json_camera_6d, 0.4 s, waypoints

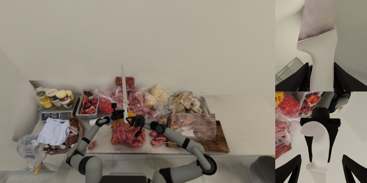R -56 197 903, -81 -13 57, -57 -5 -82, 62. L -96 148 939, 73 -48 -47, -58 -8 -81, 37. Camera 1206, -2 -69 -73
{"right": {"position": [-0.056, 0.197, 0.903], "rotation": [-0.140, 0.990, 0.033, -0.570, -0.053, -0.820], "gripper": 0.062}, "left": {"position": [-0.096, 0.148, 0.939], "rotation": [-0.358, -0.872, 0.334, -0.576, -0.076, -0.814], "gripper": 0.037}}

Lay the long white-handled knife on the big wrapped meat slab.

{"right": {"position": [-0.086, 0.195, 0.929], "rotation": [-0.137, 0.990, 0.043, -0.576, -0.044, -0.816], "gripper": 0.062}, "left": {"position": [-0.096, 0.148, 0.940], "rotation": [-0.359, -0.871, 0.335, -0.576, -0.076, -0.814], "gripper": 0.000}}
